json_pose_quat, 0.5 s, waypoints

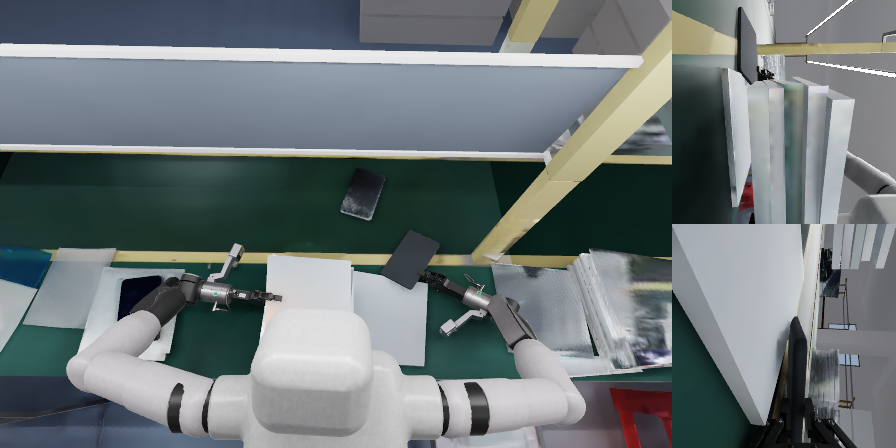R 388 -293 33, 53 82 -21, 15 15 98, 12. L 274 144 111, -14 -99 0, 0 0 100, 60. Camera -17 -6 1175, 45 -1 -89, 1 -100 1
{"right": {"position": [0.388, -0.293, 0.033], "rotation": [0.164, 0.237, 0.740, 0.608], "gripper": 0.012}, "left": {"position": [0.274, 0.144, 0.111], "rotation": [0.705, 0.706, -0.048, -0.051], "gripper": 0.060}}

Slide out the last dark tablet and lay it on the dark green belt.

{"right": {"position": [0.387, -0.292, 0.058], "rotation": [0.164, 0.237, 0.738, 0.611], "gripper": 0.000}, "left": {"rotation": [0.704, 0.707, -0.049, -0.051], "gripper": 0.019}}
